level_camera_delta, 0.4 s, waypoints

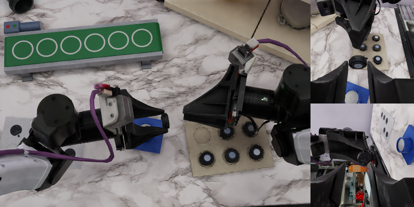R 77 706 253, -98 7 21, 9 99 6, 44. L 18 717 235, 98 2 18, 19 -1 -98, 30. Camera 853, 1 94 35, 100 -1 0

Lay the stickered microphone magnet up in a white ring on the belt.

R531516487505490462501 L443496530487492527470
